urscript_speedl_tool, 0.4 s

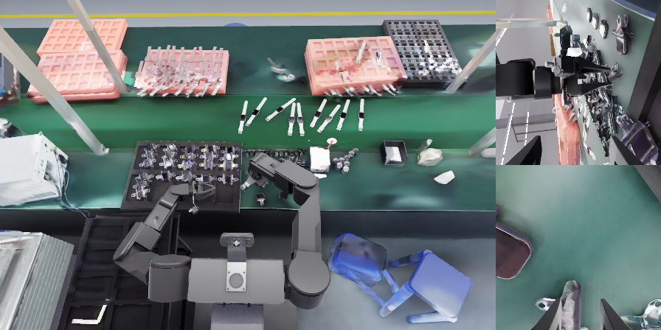R 21 1311 596, -2 100 1, -71 -2 71, 26. L -188 1211 513, 97 19 16, -18 98 -3, 45. Camera 1352, -2 88 47, 100 2 0

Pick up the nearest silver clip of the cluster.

speedl(in_tool([0.000, -0.001, 0.024, 0.01, 0.00, 0.00]), a=5) # right
rq_move(185) # right
speedl(in_tool([0.000, 0.000, 0.000, 0.00, 0.00, 0.00]), a=5) # left
rq_move(137) # left
